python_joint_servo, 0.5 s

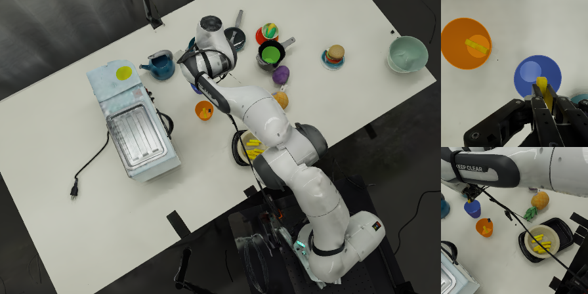R joints 22 56 -12 -56 20 112 79, 751 243 137, -3 16 -99, 95 32 3, 11. Camera 182 340 1389, 21 -7 -98, -30 -96 0
arm.servo_j([0.381, 0.981, -0.206, -0.976, 0.355, 1.952, 1.380])
arm.gripper.move(0.011)

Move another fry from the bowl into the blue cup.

arm.servo_j([0.371, 1.046, -0.201, -0.879, 0.374, 1.895, 1.410])
arm.gripper.move(0.000)
